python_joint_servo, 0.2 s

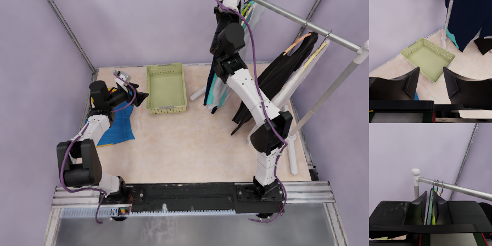R joints 29 113 121 26 44 -31, 529 -172 522, 86 -33 39, -39 -92 10, 18. L joints 4 86 52 21 49 11, 426 212 207, 69 -71 -15, -72 -70 -1, 67. Camera -145 0 937, 47 2 -88, -2 -100 -3
right.servo_j([0.498, 1.968, 2.112, 0.446, 0.767, -0.547])
right.gripper.move(0.018)
left.servo_j([0.075, 1.506, 0.902, 0.374, 0.864, 0.184])
left.gripper.move(0.067)

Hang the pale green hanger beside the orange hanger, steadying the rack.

right.servo_j([0.499, 1.971, 2.111, 0.449, 0.770, -0.558])
right.gripper.move(0.019)
left.servo_j([0.076, 1.573, 0.993, 0.292, 0.989, 0.239])
